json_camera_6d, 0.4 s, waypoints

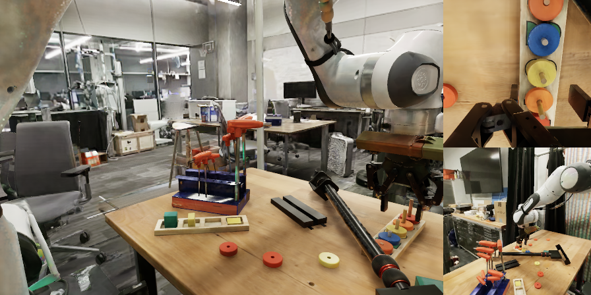R 369 133 551, 5 97 22, -65 -14 75, 53. Camera 315, -3 -98 -21
{"arm": {"position": [0.369, 0.133, 0.551], "rotation": [-0.758, 0.178, -0.627, -0.650, -0.138, 0.747], "gripper": 0.053}}

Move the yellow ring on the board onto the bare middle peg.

{"arm": {"position": [0.360, 0.072, 0.533], "rotation": [-0.758, 0.158, -0.633, -0.652, -0.147, 0.743], "gripper": 0.053}}
